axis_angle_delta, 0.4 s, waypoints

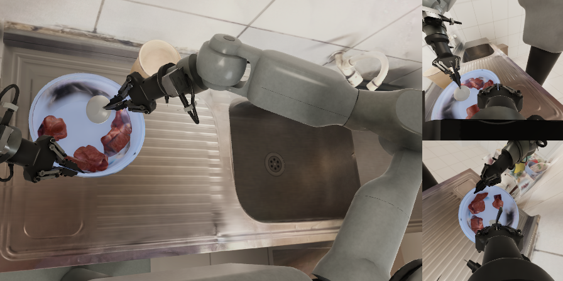R 437 38 217, -6 50 -86, 77 57 28, 6. L 284 95 208, -16 -81 -57, -95 29 -14, 5. Camera 139 213 1020, 25 -46 -85, -7 -89 46

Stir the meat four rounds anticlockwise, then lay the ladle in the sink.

right position: 1.1 1.4 -0.5; rotation: 0.98 0.11 0.16 5.9; gripper: 0.0
left position: -0.1 0.0 -0.1; rotation: 0.25 0.91 0.34 0.7; gripper: 0.0
